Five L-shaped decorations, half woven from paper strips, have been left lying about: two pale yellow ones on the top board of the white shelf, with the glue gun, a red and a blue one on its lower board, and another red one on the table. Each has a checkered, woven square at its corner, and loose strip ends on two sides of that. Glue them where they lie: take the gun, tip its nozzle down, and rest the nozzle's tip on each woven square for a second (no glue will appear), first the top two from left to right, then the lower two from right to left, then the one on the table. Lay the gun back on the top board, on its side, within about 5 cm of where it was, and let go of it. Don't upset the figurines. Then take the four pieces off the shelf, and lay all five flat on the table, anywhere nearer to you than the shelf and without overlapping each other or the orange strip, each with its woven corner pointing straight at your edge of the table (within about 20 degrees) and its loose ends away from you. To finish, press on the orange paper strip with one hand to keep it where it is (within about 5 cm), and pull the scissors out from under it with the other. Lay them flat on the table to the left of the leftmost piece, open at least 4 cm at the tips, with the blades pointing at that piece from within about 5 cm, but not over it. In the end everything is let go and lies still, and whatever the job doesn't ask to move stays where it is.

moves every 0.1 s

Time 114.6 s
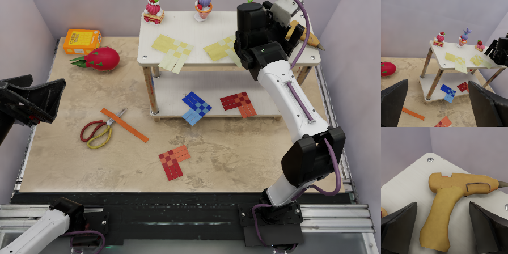C563 R575649403577516562563499422076 L436609333531491594589467467086

R499501502
hold
hold
hold
hold
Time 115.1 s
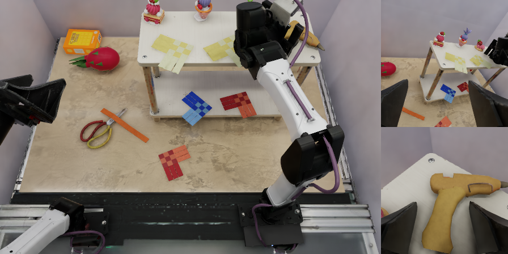C563 R575649403577516562563500422076 L436609333531491594589467467086

R499500500
hold
R498500502499499500490
R497500503499499499490
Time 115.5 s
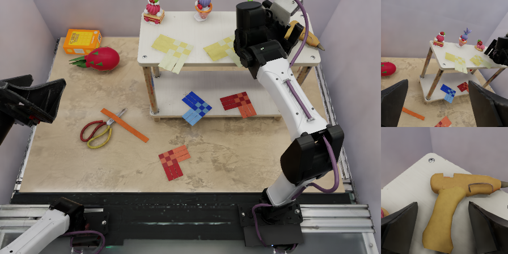C563 R575649403577517562563500422071 L436609333531491594589467467086

R496500503499499499485
R496500502500500499491
R496500502500500499487
R497500501500499499492
